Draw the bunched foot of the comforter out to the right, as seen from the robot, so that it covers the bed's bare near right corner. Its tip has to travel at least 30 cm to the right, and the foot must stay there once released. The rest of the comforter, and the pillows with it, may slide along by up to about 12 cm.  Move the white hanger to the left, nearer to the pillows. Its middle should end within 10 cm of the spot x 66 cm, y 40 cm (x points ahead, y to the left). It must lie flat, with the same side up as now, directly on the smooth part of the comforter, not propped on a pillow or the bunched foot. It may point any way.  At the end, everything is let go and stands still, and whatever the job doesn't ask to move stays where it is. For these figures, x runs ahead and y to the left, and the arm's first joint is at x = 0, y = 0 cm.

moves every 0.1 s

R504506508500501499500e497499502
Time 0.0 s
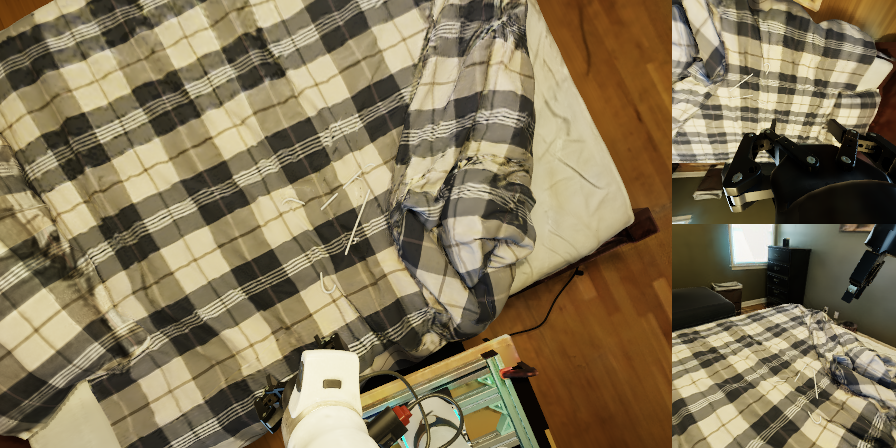C588 R481664203474596512423487438085e575611103

R517522531500505498500e487495508
R541546563500509496500e474489519
R573575594499514492500e462484534
R563564577499511493500e468486531
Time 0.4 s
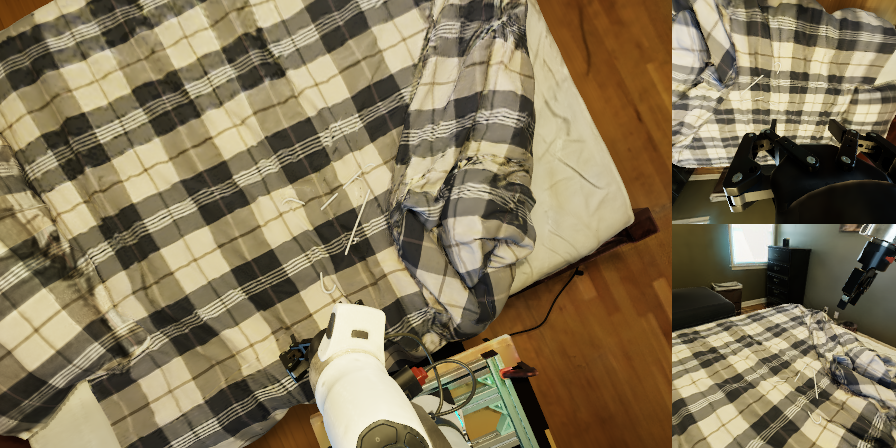C588 R493676219479597514416489446085e570609107

R586582582497512492500e465486545
R613598578496514490500e467487557
R593576558497511492500e476491546
R618593547495512492500e481493558
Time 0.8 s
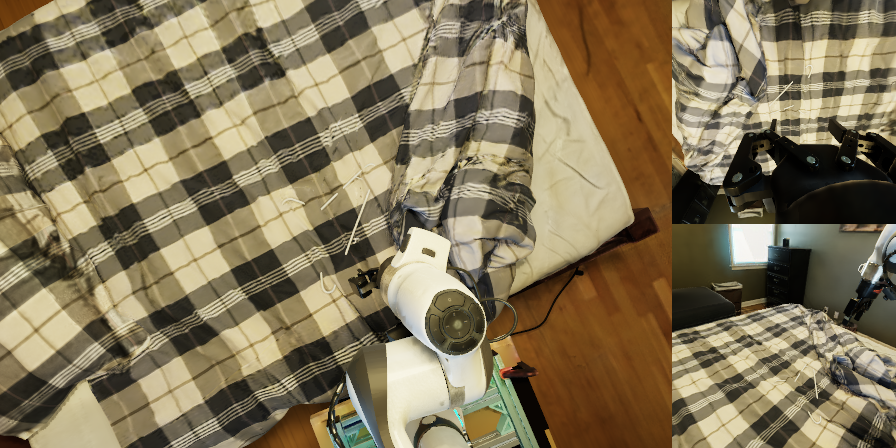C588 R523702240488599512409494460085e561605120

R579562528497507494500e490497541
R607580517496509493500e495499551
R627594501494511493500e503502559
R602574496495508494500e505503547
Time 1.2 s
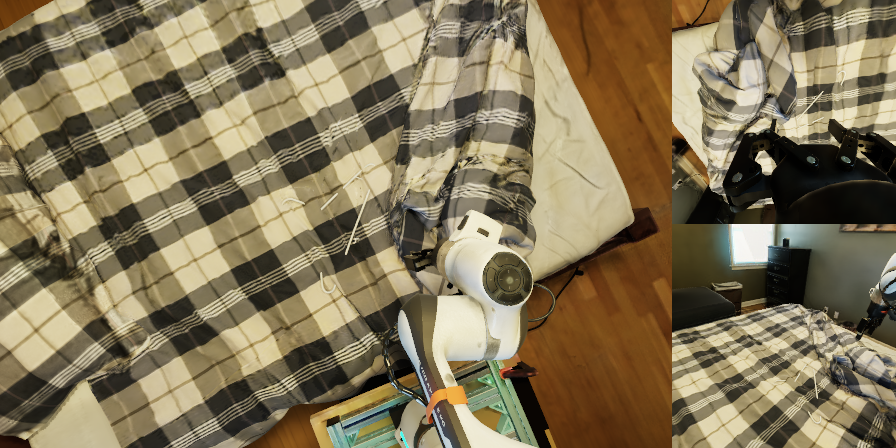C588 R550723245495599509405498470085e559604133

R606580480494508495500e513506551
R594575470494507497500e518508548
R585569463495507497500e521509542
R564553467496505498500e518508532
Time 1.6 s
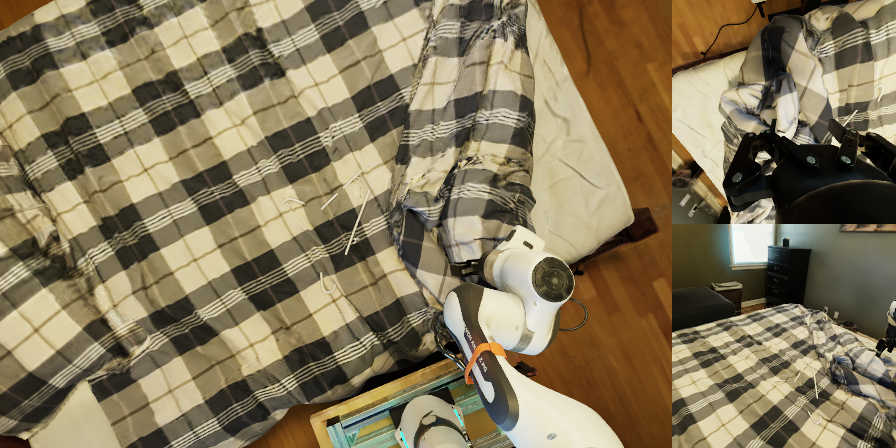C588 R584749235499600501402499481085e564606148

R536530481498502498500e511506519
R515512494
R504501502
R501497503
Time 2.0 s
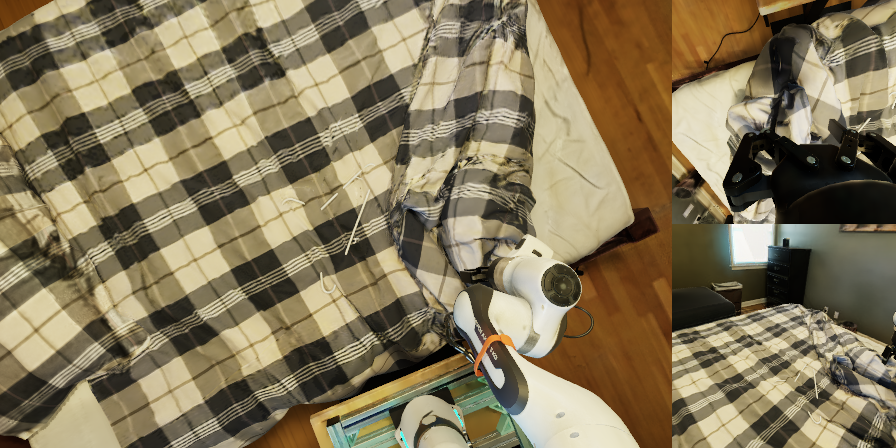C588 R590755231499600499401499483085e566608153

R502497502
R503497502
R503497501
R503497501
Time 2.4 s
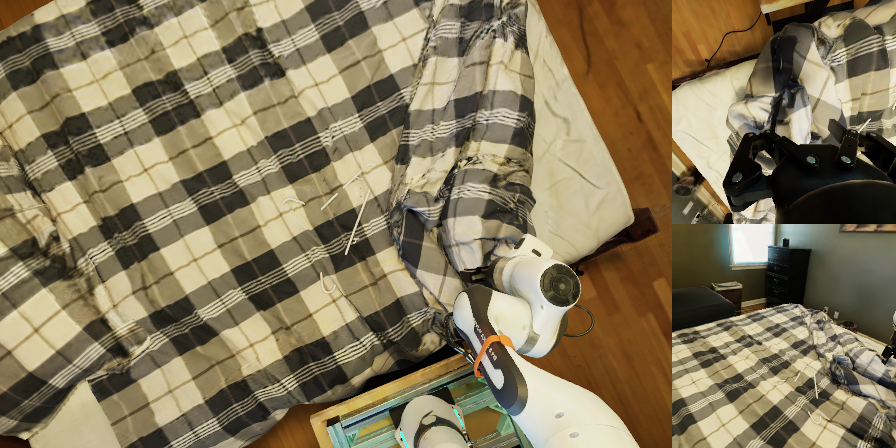C588 R590755232500600500402500482085e566608153

R501497500
R500498500
R500498500
hold
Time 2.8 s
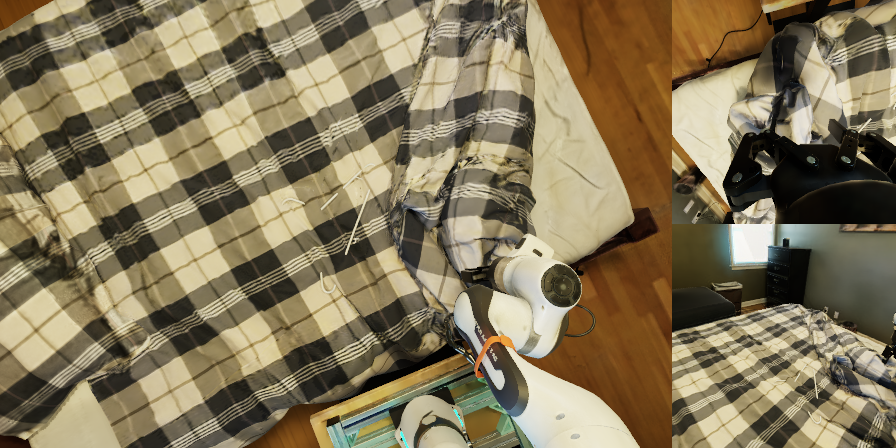C588 R591755232500600500402500482085e566608153

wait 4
R499512499
R499524499
R499535500
R499543501
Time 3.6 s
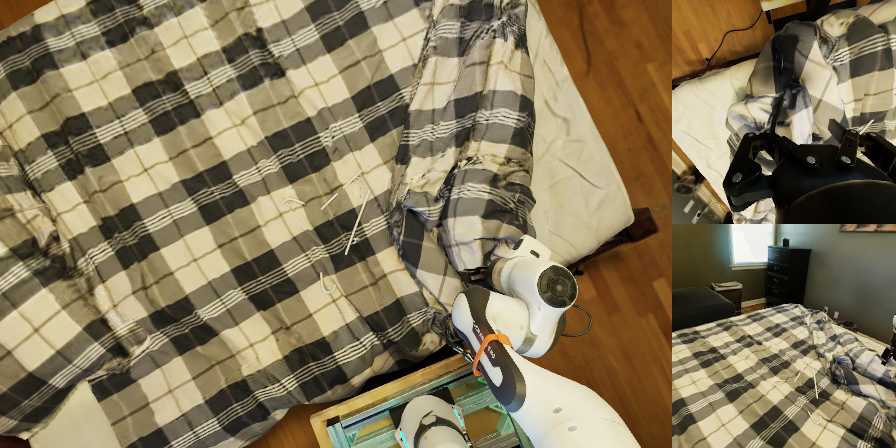C588 R590757232501600501402501482085e566608154

R499536501
R499534502
R500530504
R500528505
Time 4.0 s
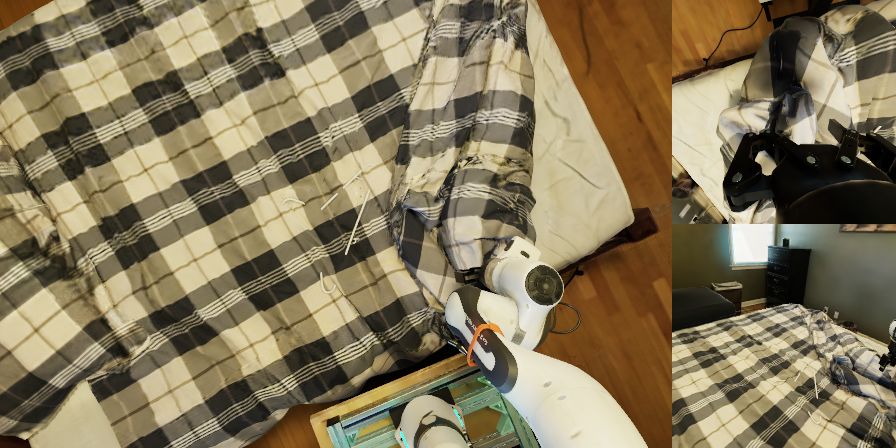C588 R590767231501600500402501481085e568612163

R501522506
R501521506
R501519507
R501518507
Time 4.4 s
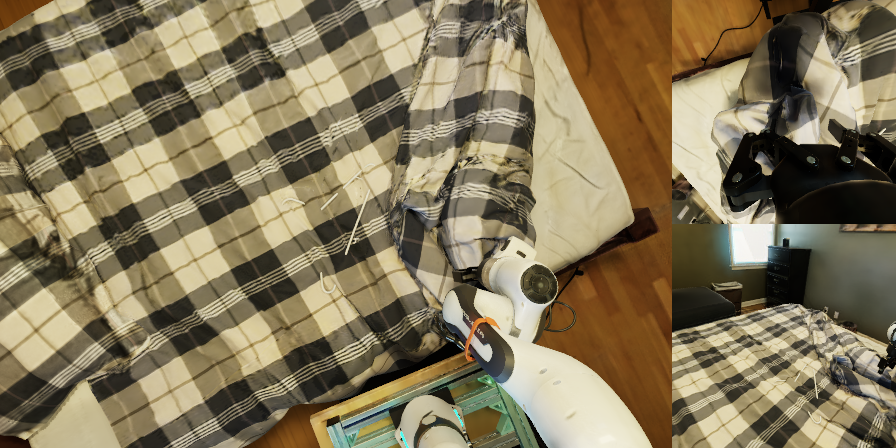C588 R590771231501600500402501481085e569614167

R500518506
R500518506
R500518505
R501518505
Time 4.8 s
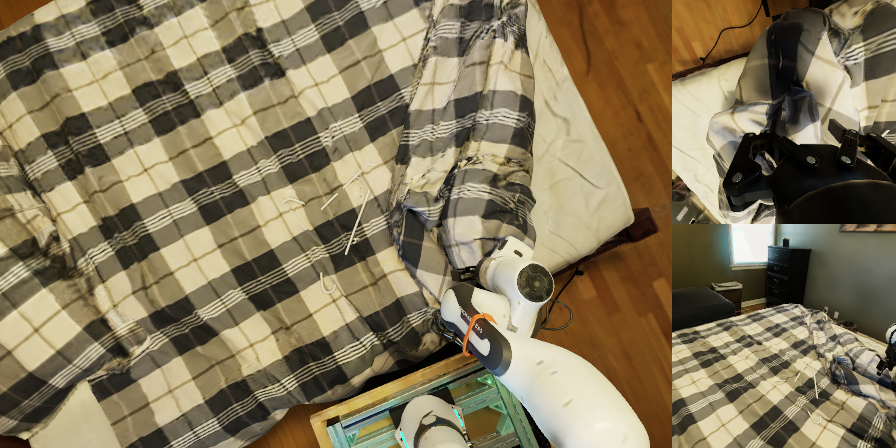C588 R590774231501600500402501481085e570615169

R501515505
R501512505
R501509506
R501507505
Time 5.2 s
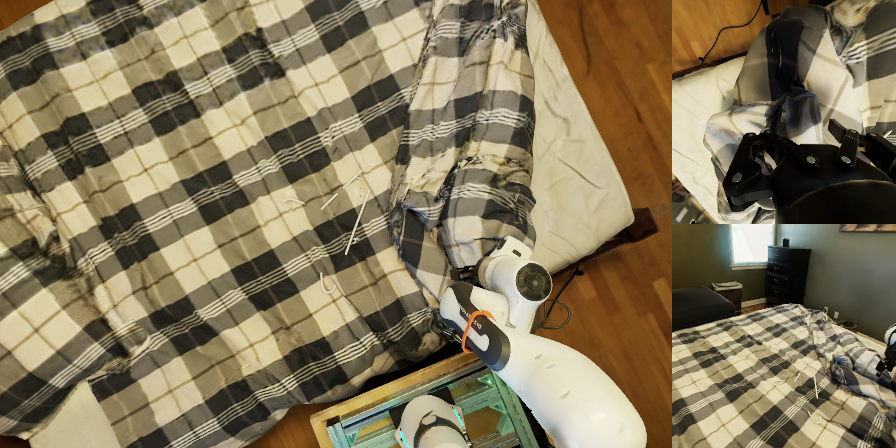C588 R590775231501600500402501481085e570616171

R501506504
R501505503
R500503501
hold
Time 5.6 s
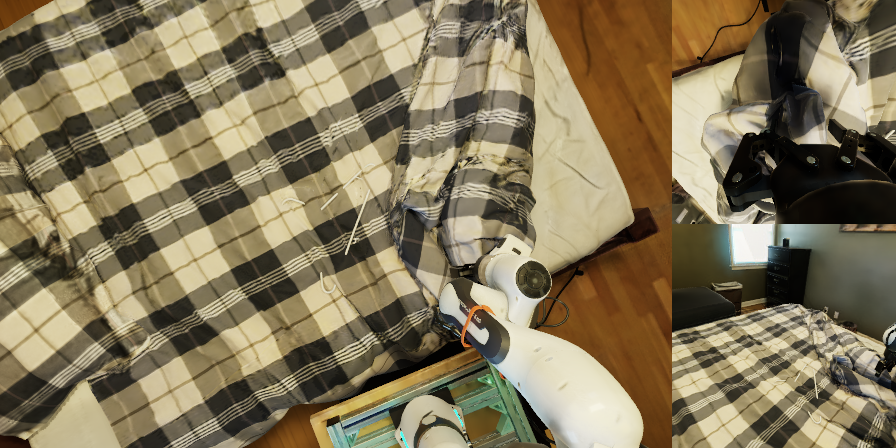C588 R590777232500600500402500482085e570617173

hold
hold
hold
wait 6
R500498500500500500460
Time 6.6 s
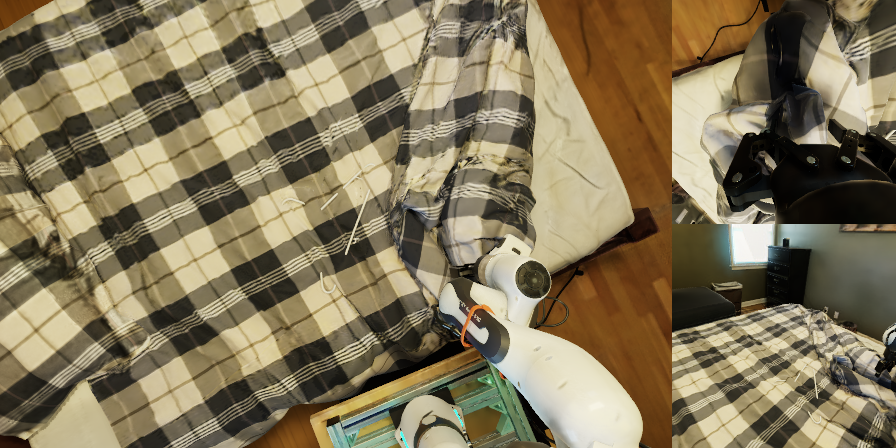C588 R590777232500600500402500482084e570618173

R501498500500500500460
R501498500500500500460
R501499500500500500460
R501499500500500500460
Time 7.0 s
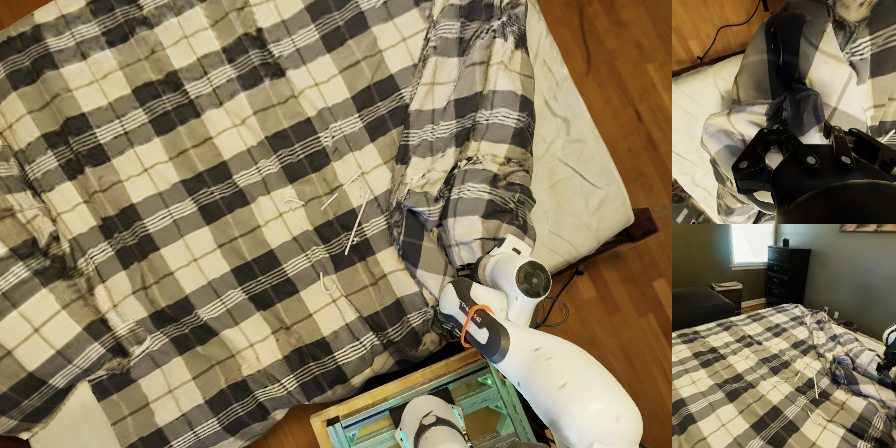C588 R590777232500600500402500482052e570618173

R501499500500500500460
R502499500500500500460
R502499500500500500462
R508499502499499500468
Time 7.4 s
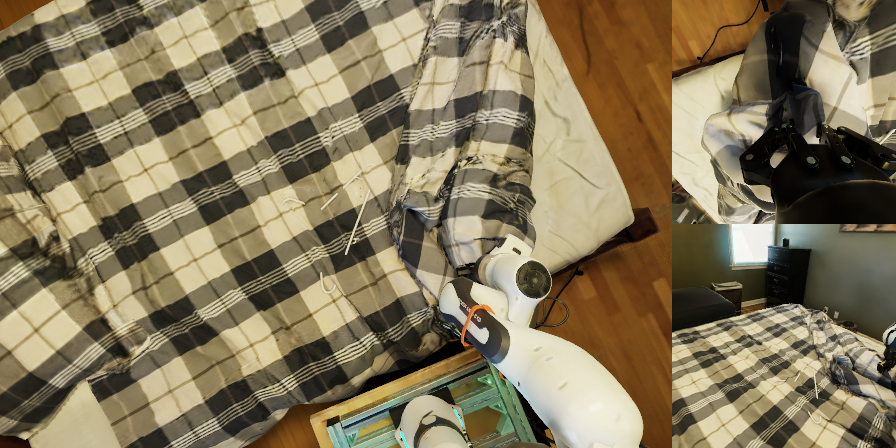C588 R590777232500600500402500482031e570618173

R514499505499498500469
R528499510499497500470
R539500515499496500470
R534501515500496500490
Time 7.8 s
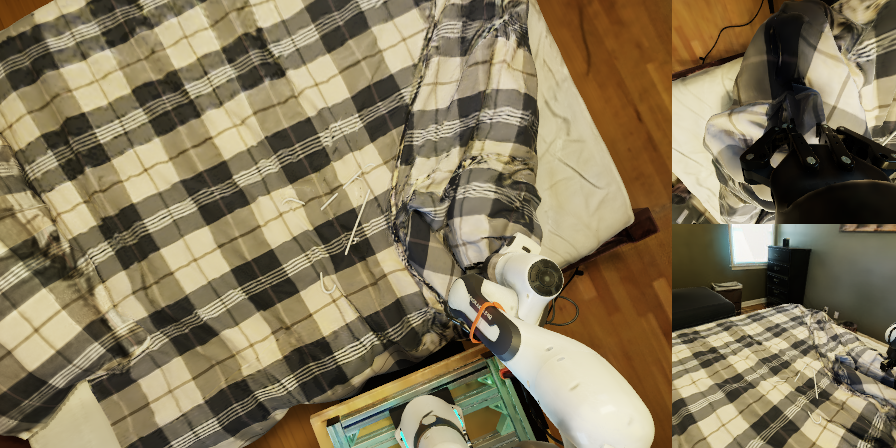C588 R597776233500600500402500481030e573618173

R537503518500495500490
R539504521500494500490
R538504522500494500490
R542505524500493500490
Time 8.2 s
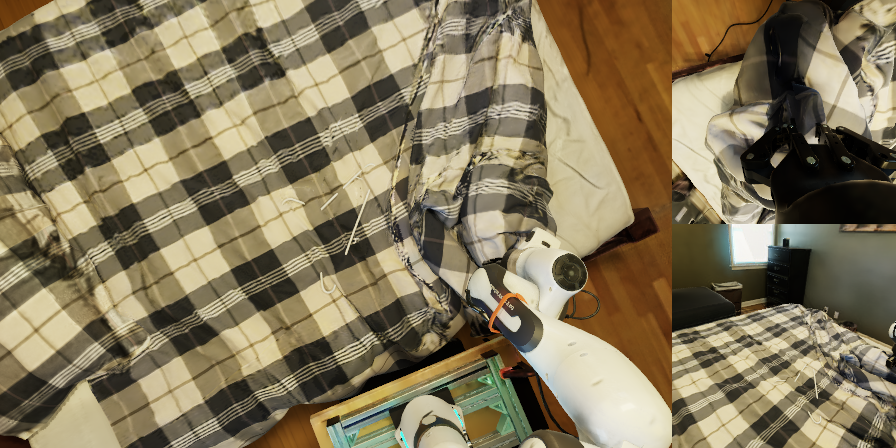C588 R608776236500600500402500478028e577620174

R545505525500492500490
R542505524500492500490
R544505525500492500490
R545506525500491500490
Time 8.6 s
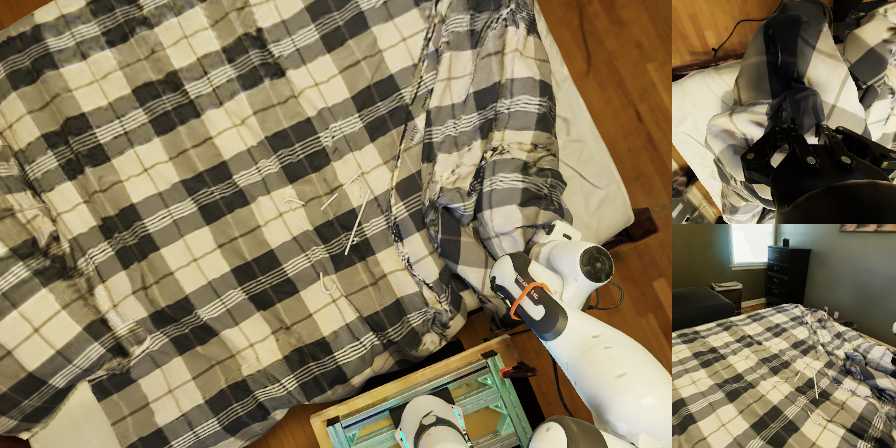C588 R620776240500600500404500473028e583622176

R543506524500491500490
R545506524500490500490
R546506524499490500490
R543506523499490499490
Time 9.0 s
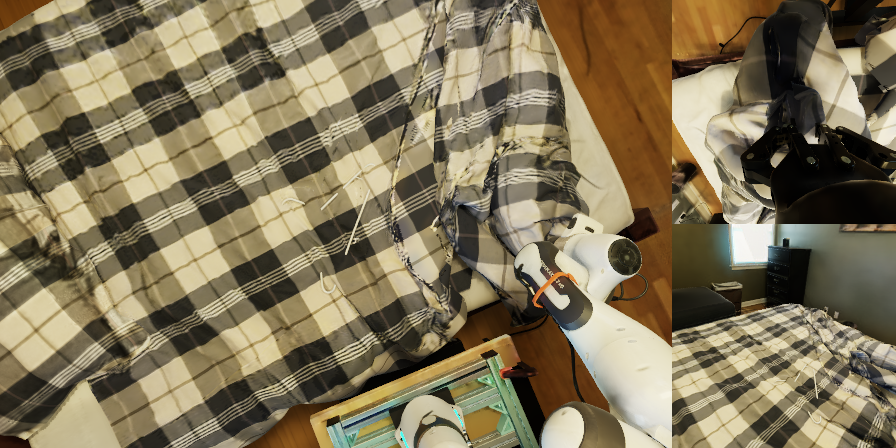C588 R631776244499600500405500468028e588626177

R544506523499489499490
R546507522499489499490
R544507521499489499490
R546507521499488499490
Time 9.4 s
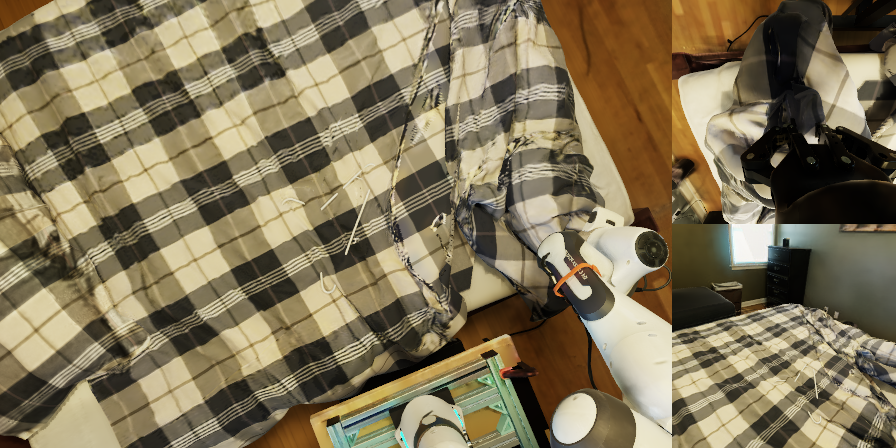C588 R645775248499600500407500462028e594631179

R548507521499488499490
R545507520499488499490
R547507519499488499490
R549507518499488499490
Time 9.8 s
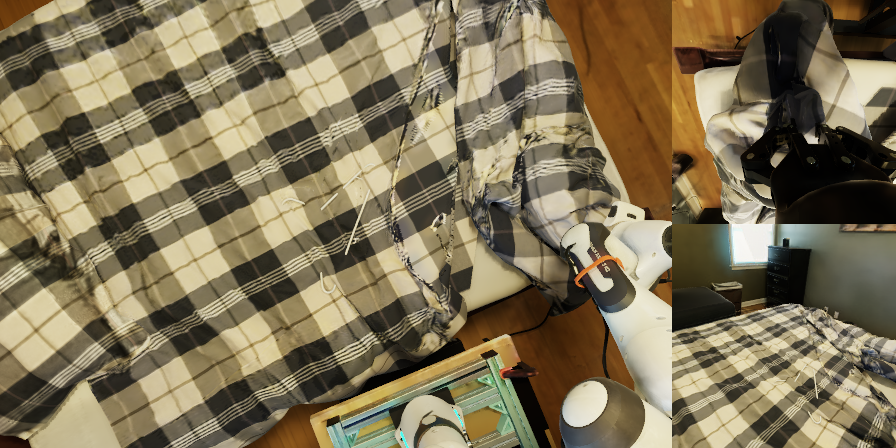C588 R658775252499600501410500457028e599636181

R546507516499488499490
R549507515498488499490
R548507515498489499490
R546507515498489499490
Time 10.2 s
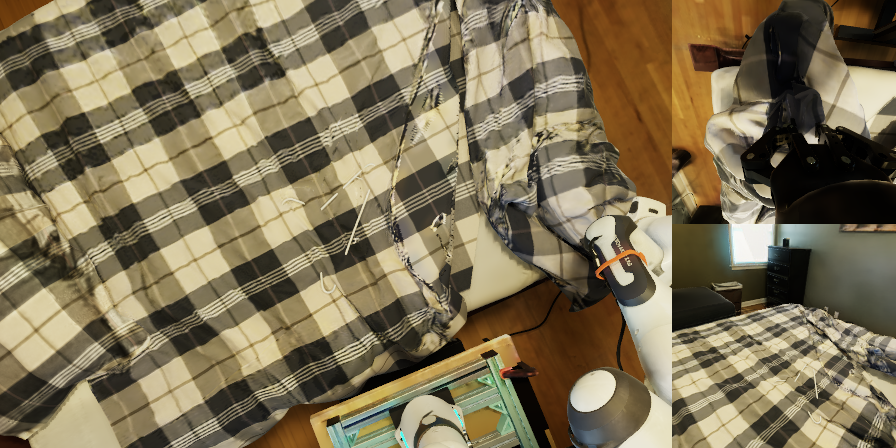C588 R670775254499600501412500452028e605642182

R535508513498491499490
R530508511498492499490
R526508510498492499490
R525508509498493499490
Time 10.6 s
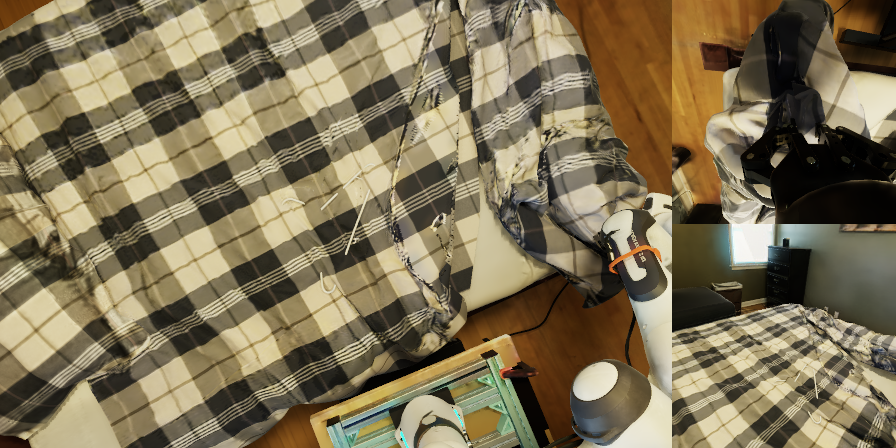C588 R678775257499600501414500449028e608647182

R523508507498493499490
R520508506498493499490
R518508505498494499490
R516508505498494499490
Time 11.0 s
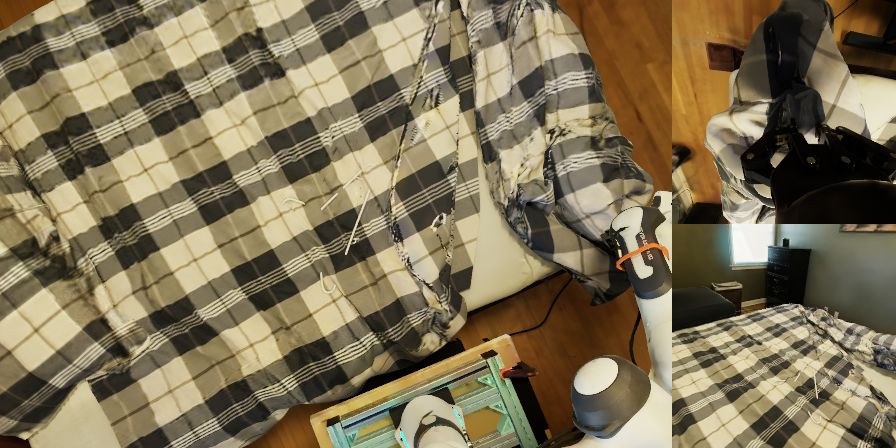C588 R683775258499600502415500448028e611650183

R516508505498494499490
R515508504498494499490
R513508503498495499490
R510508503498495499490
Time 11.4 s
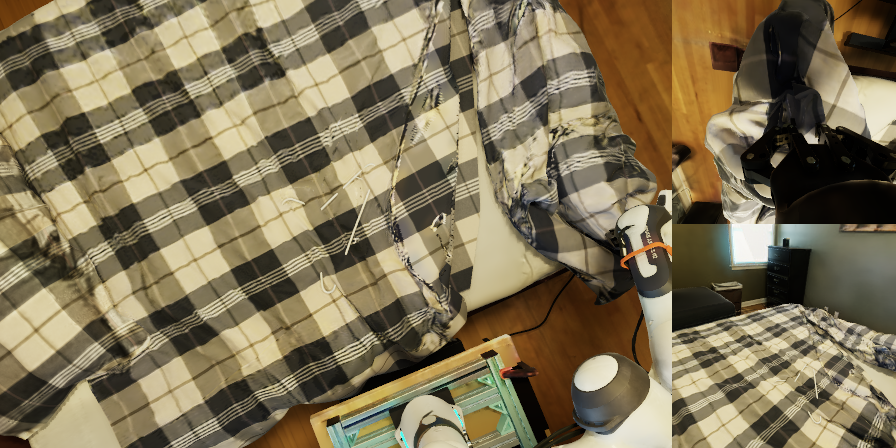C588 R685775258499600502415500447028e612652183

R508508502498495499490
R506508502498495499490
R505507502498495499490
R505507501498495499490
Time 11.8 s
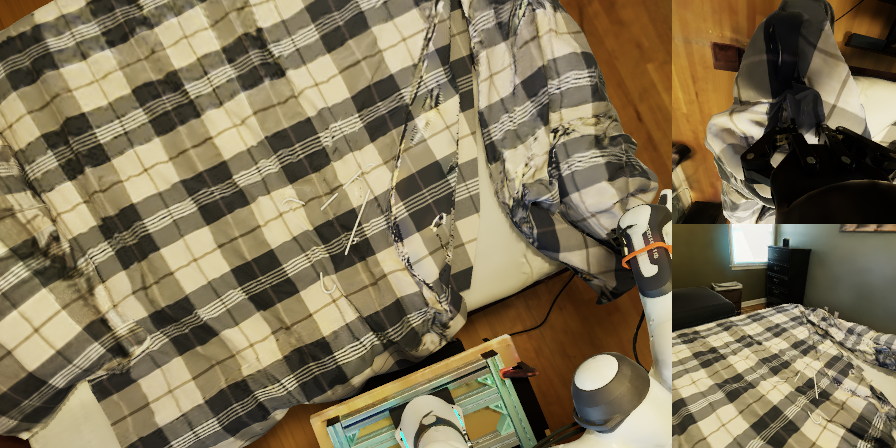C588 R686775259499600502416500446028e612653183

R504508501498496499490
R502508500498497499490
R500508499
R498507498
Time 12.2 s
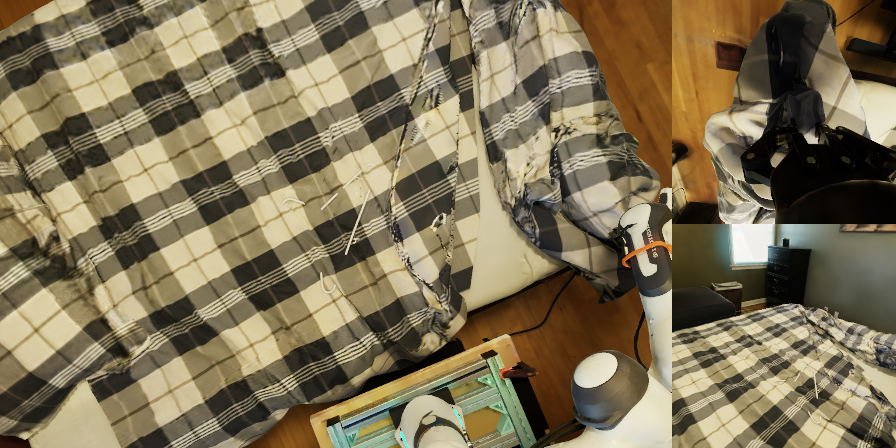C588 R688776259500600501418501443028e613655183

R497506499
R497504499
R497503499
R497502499
R497502499
R497502499
R497502499
R497502499
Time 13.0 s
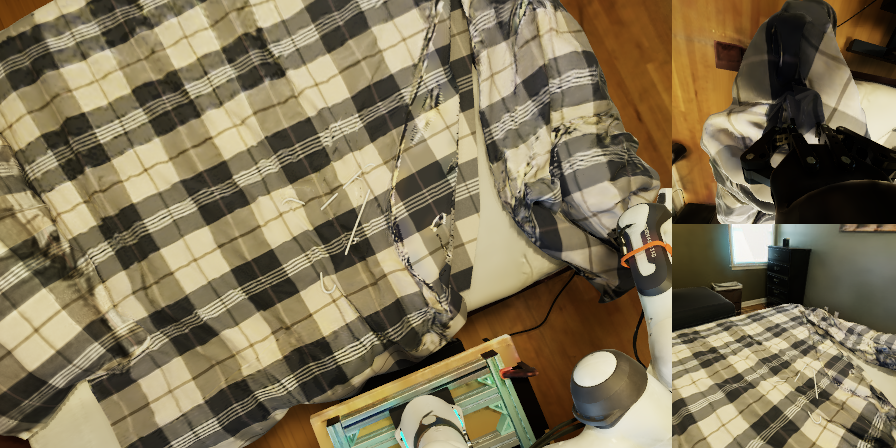C588 R688777259500600500418500443029e613656183

R497502499
R497501499
R498500499
R499498499
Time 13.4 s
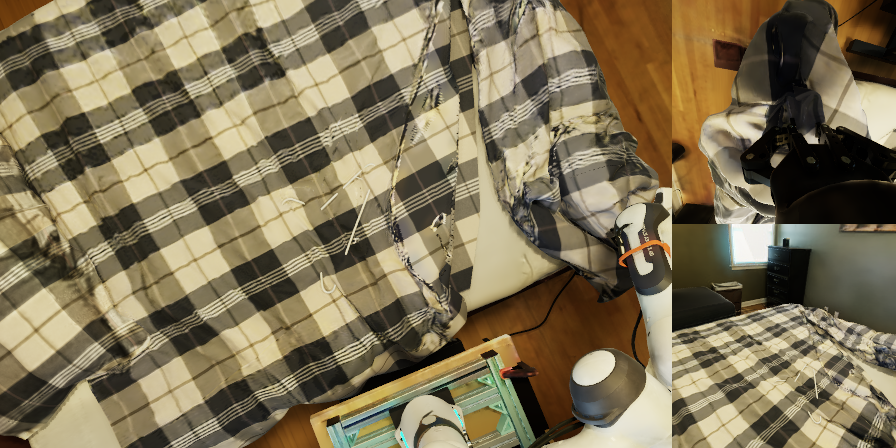C588 R687778259500600500418500443029e613656184

R499498499
R499498499
R499498499
R499498499
R499498499
R499498499
R499497499500501501528
R499496499500501501528
R499486499500501501528
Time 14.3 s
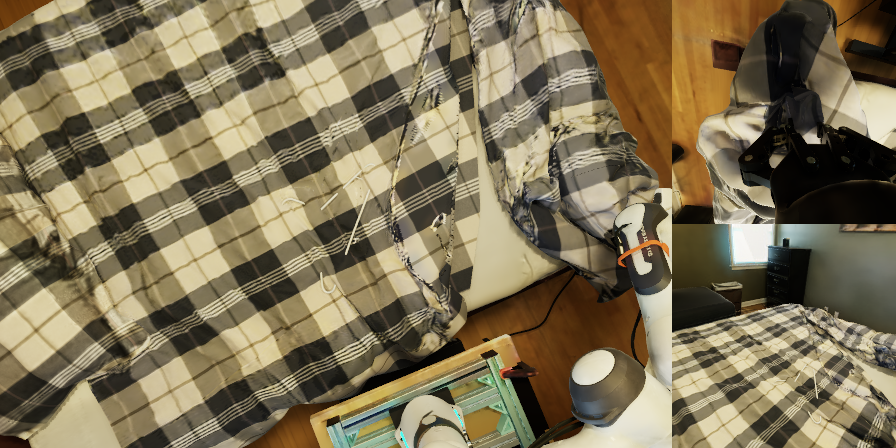C588 R687779259500600499418499443039e613655184

R501474500500501500521
R501449500501501500513
R500429499
R493414495
